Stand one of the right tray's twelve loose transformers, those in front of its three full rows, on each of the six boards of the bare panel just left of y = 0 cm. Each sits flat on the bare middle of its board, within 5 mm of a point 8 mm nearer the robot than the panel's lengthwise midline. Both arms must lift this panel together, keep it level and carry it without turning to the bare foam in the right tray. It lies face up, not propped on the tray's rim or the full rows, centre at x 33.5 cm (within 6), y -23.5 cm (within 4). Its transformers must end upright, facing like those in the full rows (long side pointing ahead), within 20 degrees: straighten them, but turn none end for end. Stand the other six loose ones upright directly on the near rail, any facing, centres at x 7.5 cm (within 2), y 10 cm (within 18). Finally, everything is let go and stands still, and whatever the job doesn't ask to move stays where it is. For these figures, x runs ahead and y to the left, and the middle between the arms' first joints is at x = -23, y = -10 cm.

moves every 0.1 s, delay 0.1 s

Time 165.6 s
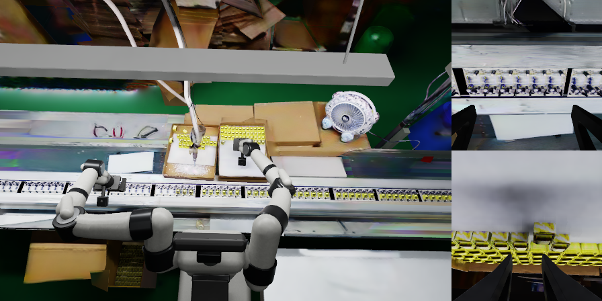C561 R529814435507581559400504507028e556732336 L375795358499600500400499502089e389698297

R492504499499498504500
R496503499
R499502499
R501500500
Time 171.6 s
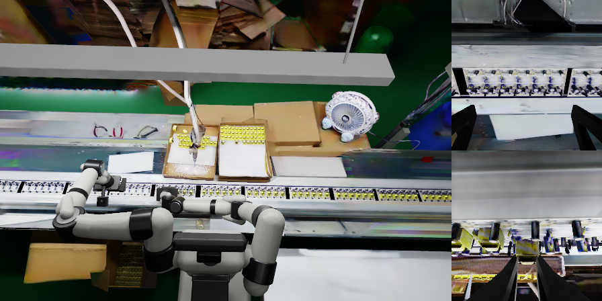C561 R434824370502581559400500505017e520757324 L375795358499600500400499502089e389698297

R500508500
R500505499
R499502499
hold
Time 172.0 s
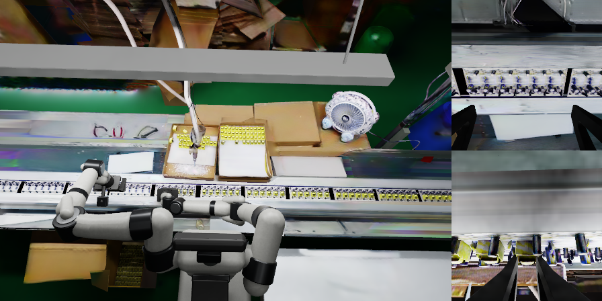C561 R434827370502581558400500505017e519757324 L375795358499600500400499502089e389698297

hold
hold
hold
R500500500500501500514
R500500500500501500512
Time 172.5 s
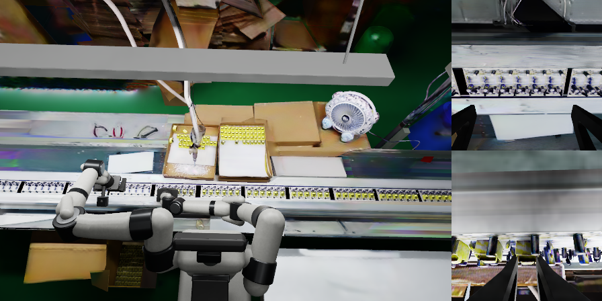C561 R434827370502581559400499505018e519757324 L375795358499600500400499502089e389698297

R501500500500501500510
hold
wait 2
R501494500
R500488500
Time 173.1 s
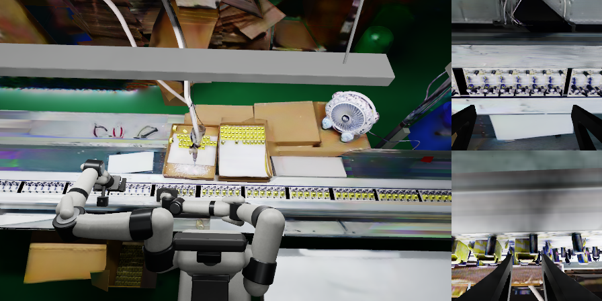C561 R434827370502581559400499505028e519757324 L375795358499600500400499502089e389698297

R503480502
R509476505
R531478515497501499500
R551482523496502498500
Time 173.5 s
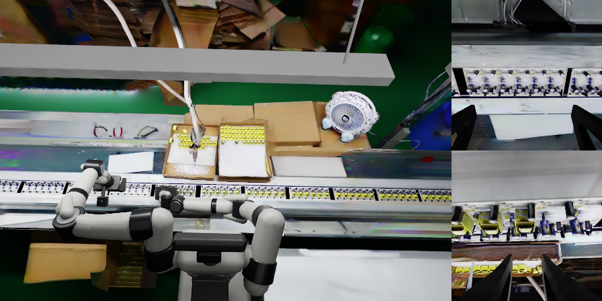C561 R435818371500581558400497505028e524755326 L375795358499600500400499502089e389698297

R568486530496503497500
R572488529495503497500
R572489530496502498500
R570490531
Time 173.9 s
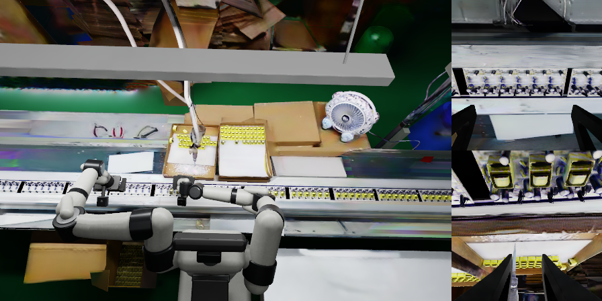C561 R459811381504585553400499509028e544748330 L375795358499600500400499502089e389698297

R572496530
R572497531
R567498538
R561498544501499499500
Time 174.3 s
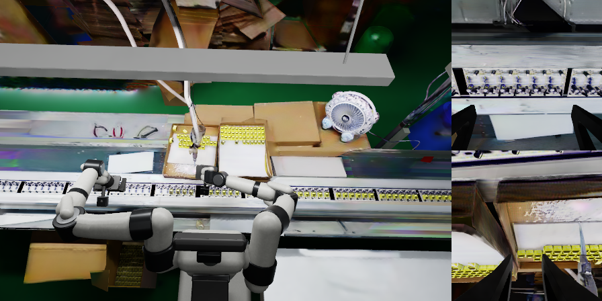C561 R486809393504585553400499509028e561739329 L375795358499600500400499502089e389698297

R555499550504497499500
R551501553504496499500
R549501555505497499500
R546499556505497499500
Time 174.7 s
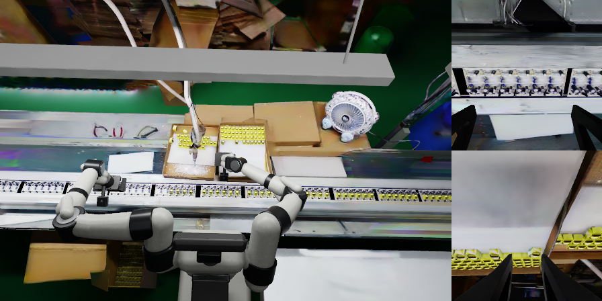C561 R508809413502582557400499505028e566732329 L375795358499600500400499502089e389698297

R530501550504496500500
R520503545503497500500
R504506536
R495509531
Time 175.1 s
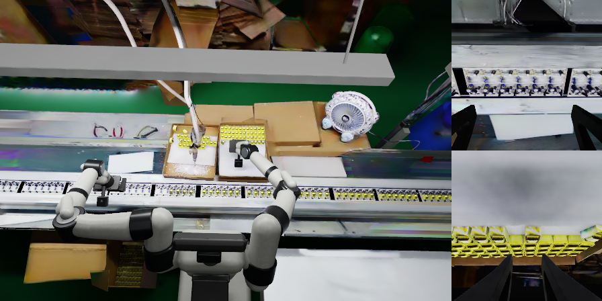C561 R523811434502579562400501503028e559732334 L375795358499600500400499502089e389698297

R489510518
R487510507
R492506501
R496502499
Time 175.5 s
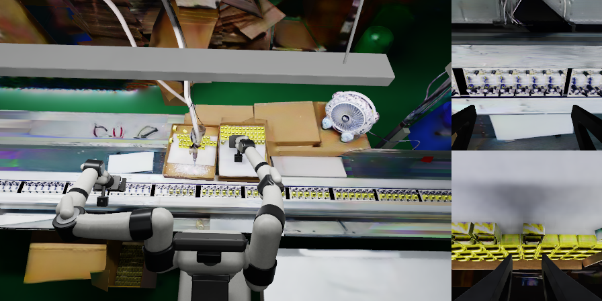C561 R522814441501578562400501501028e546732339 L375795358499600500400499502089e389698297

R498501499
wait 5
R499502499499502500509
R498503499499504500509
R498506499499503500506
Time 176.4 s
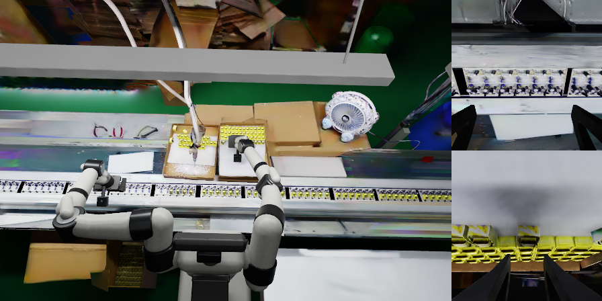C561 R521814441501579562400500502033e545732339 L375795358499600500400499502089e389698297

R499508499500502501500
R501509500
R500508501
R499504501
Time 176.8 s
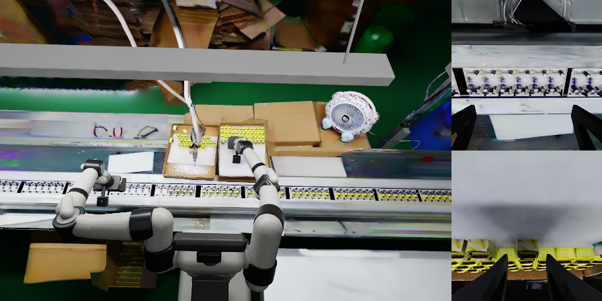C561 R521818441503579561400500504036e542734340 L375795358499600500400499502089e389698297

R497500502
R499498502
R500498502
R502498502
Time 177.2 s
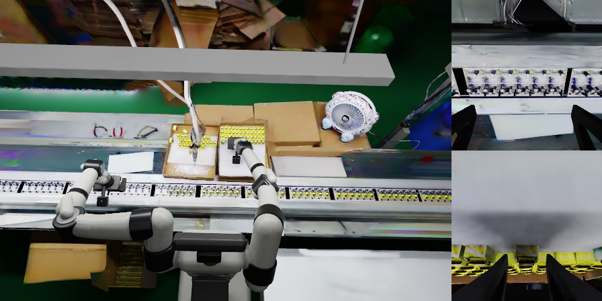C561 R521819441503579561400500504036e541734340 L375795358499600500400499502089e389698297

R502498502
R501499501
hold
hold
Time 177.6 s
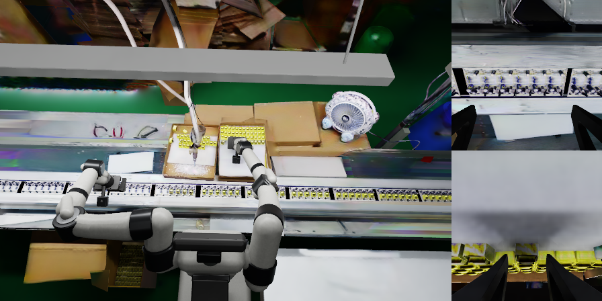C561 R521818441503579561400500505036e541734340 L375795358499600500400499502089e389698297

hold
R500500500501500500474
R500500500501500500474
R502500500500501499485
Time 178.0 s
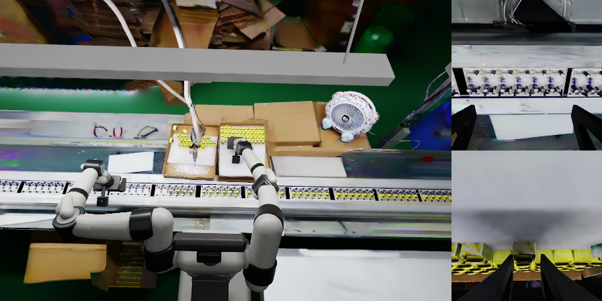C561 R520818441502579562400499504021e541734340 L375795358499600500400499502089e389698297

R502501500500501499493
R500501500500500500493
R499500500500500500493
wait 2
R500495498
R500490497
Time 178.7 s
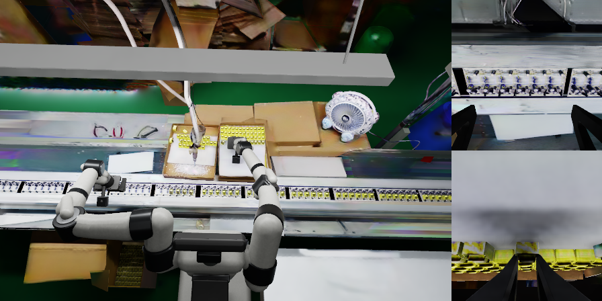C561 R520818441503579562400500505017e543734339 L375795358499600500400499502089e389698297

R502483490
R506478485
R500480470
R497484459
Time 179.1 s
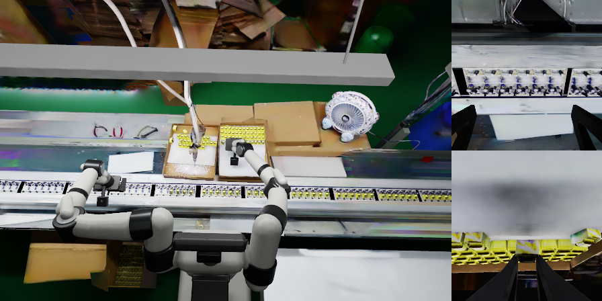C561 R518812435502579562400499504017e554733336 L375795358499600500400499502089e389698297

R481491449
R471495449
R463497448
R459498448
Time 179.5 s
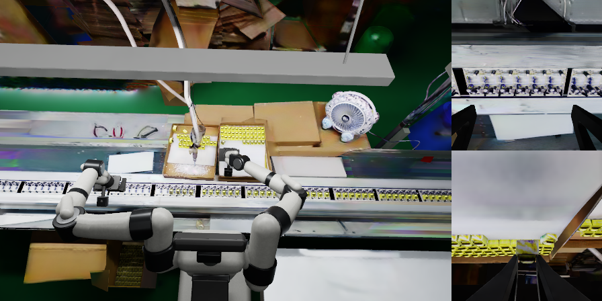C561 R507808415503578563400500505017e566731329 L375795358499600500400499502089e389698297

R458498451
R456499453
R447500461
R435499469
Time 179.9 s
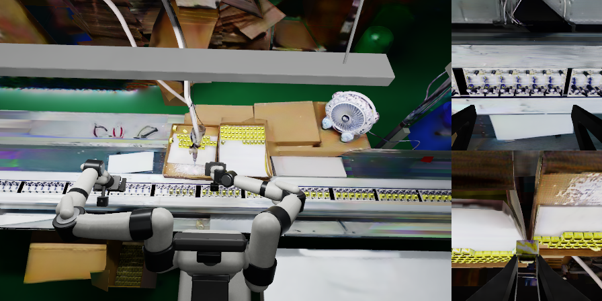C561 R491808396505579561400501507017e564736328 L375795358499600500400499502089e389698297

R431499474
R432502474
R433504473
R432504472
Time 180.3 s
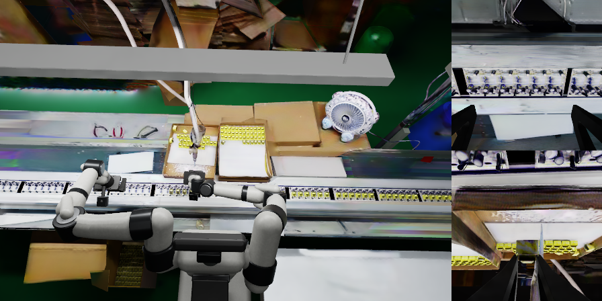C561 R465809385504579562400500506017e548745330 L375795358499600500400499502089e389698297

R432506473
R432507473
R437507475
R441506476
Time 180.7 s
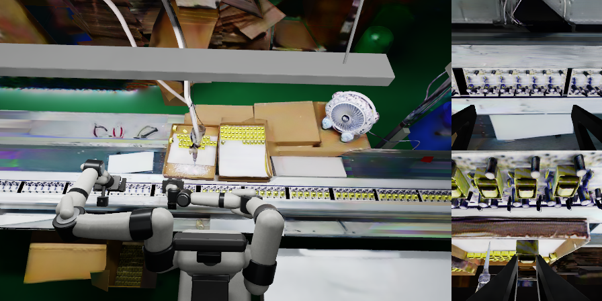C561 R440813376504579561400501506017e527752329 L375795358499600500400499502089e389698297

R459510484
R474515490
R488515497
R496514498
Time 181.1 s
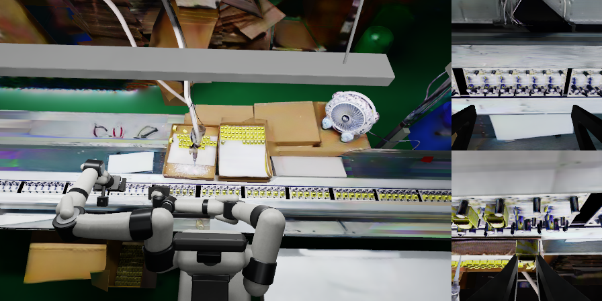C561 R426819370504579561400500506017e512755324 L375795358499600500400499502089e389698297

R497506499
R497499500
R497497501
R497497501
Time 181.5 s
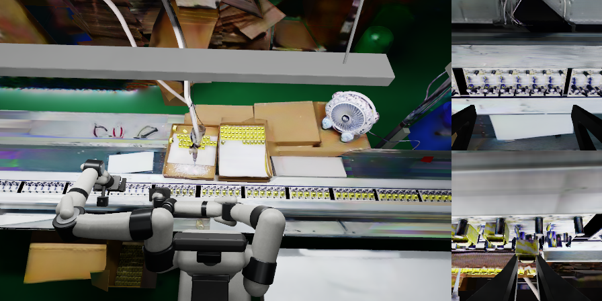C561 R426822370504579561400500506017e511755323 L375795358499600500400499502089e389698297

R498498501
R497497501
R498498501
R498499500
R499499500
hold
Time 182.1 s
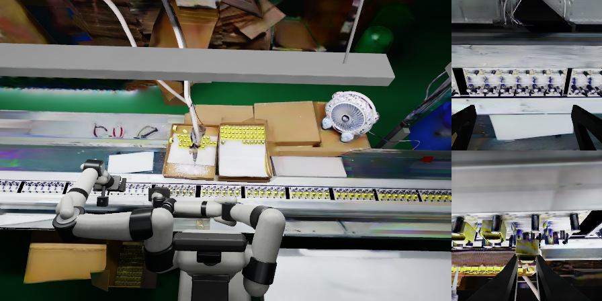C561 R426822370503579561400500506017e511755323 L375795358499600500400499502089e389698297

R500501500
R499502500
R499502501
R500503500
R500504499
R500505499
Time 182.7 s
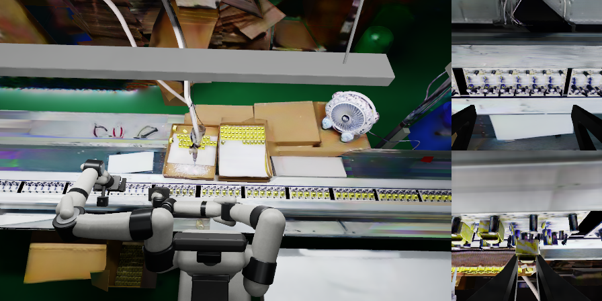C561 R425822370503579562400500506017e510755323 L375795358499600500400499502089e389698297

R500506499
R500507500
R500509499
R500509499
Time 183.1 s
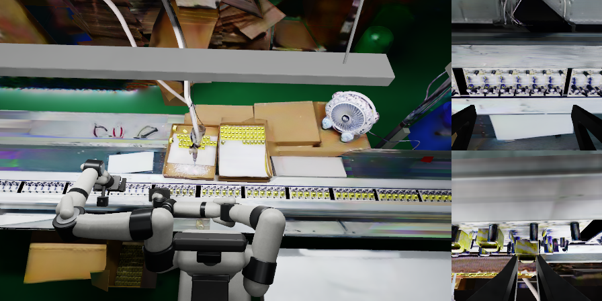C561 R425825370503579562400500506017e509756322 L375795358499600500400499502089e389698297

R500506499
R500502499
hold
hold
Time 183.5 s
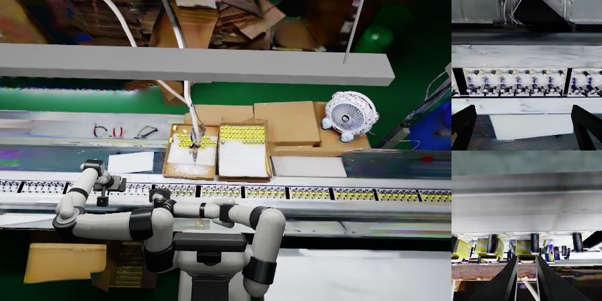C561 R425826370503579562400500506017e509756321 L375795358499600500400499502089e389698297

R500500499500500500514
R500500500500500500512
R500501500500500500509
hold
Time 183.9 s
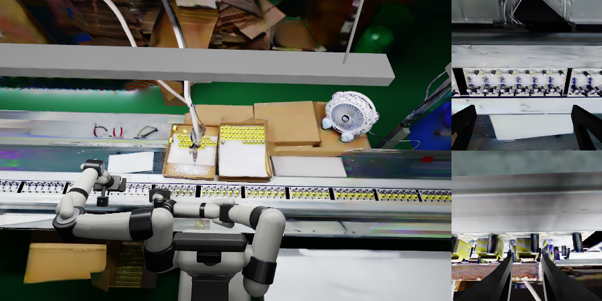C561 R425826370503579562400500506028e509756321 L375795358499600500400499502089e389698297

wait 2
R501495500
R501490500
R502481502
R507478504
